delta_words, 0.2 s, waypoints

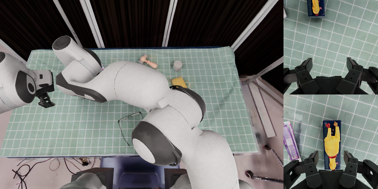R -279 761 370, 1 100 1, 29 1 -96, 54. L -451 721 269, 0 100 0, 30 0 -95, 71. Camera 880, 0 93 37, 100 0 0

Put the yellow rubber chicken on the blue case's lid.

R left 6 up 44 near 3 tipaway 0 L right 0 tipaway 0 open 1
